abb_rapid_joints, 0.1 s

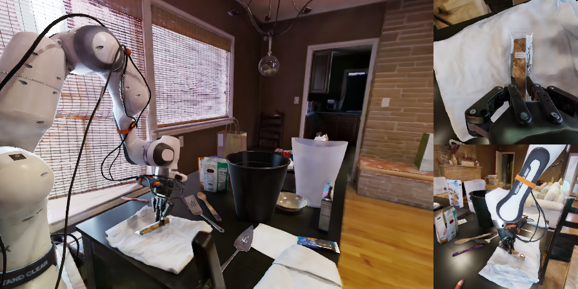R joints 15 21 0 -136 -7 138 22, 400 99 41, -30 -16 -94, -1 99 -16, 26. Camera 12 -601 533, 70 68 -22, 70 -71 1
MoveAbsJ [14.8,20.7,0.4,-136.1,-6.7,137.8,22.3], vmax, fine, tool0;
g_MoveTo 25.7;

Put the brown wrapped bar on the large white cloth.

MoveAbsJ [13.8,20.4,1.1,-136.6,-4.5,140.1,20.8], vmax, fine, tool0;
g_MoveTo 55.9;
